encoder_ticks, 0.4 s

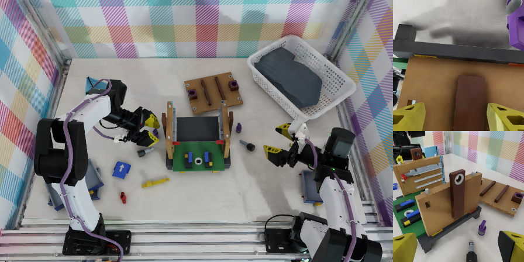R joints -18 54 23 -2 -68 -31, 259 -227 190, 59 78 -21, 80 -60 1, 69. L joints -8 108 75 -53 48 -101, 333 136 105, -6 -74 -67, 100 1 -9, 53. Camera -159 -6 967, 50 1 -87, -1 -100 -1
1840,2665,2311,2026,1270,1692,69,1962,3281,2900,1446,2590,895,53

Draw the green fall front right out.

1840,2665,2311,2026,1270,1692,69,1968,3263,2919,1455,2605,904,53
